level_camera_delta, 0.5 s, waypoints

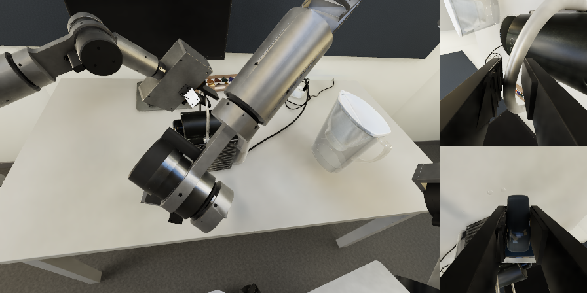R -53 458 225, -23 86 46, -96 -27 4, 22. L 9 350 448, 65 65 39, -65 74 -16, 20. Base. Head -20 52. Camera 639, 8 77 63, 99 -11 0

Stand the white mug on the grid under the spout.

R415507550503476523478 L500500500500500500498 E501500
